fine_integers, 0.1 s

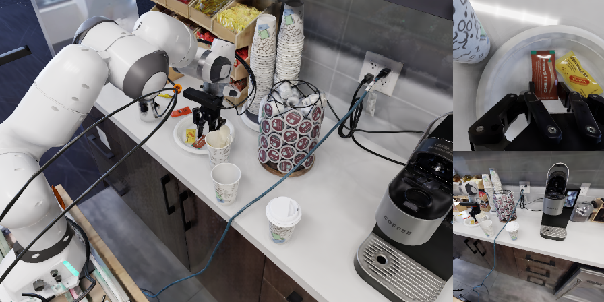R 589 132 16, -37 -9 -92, -23 97 0, 39. Camera 13 -649 863, 48 55 -69, 75 -66 0
58884,13156,1598,3234,-27291,650,3922

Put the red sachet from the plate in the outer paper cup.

58010,12243,8337,3478,-27508,452,2035
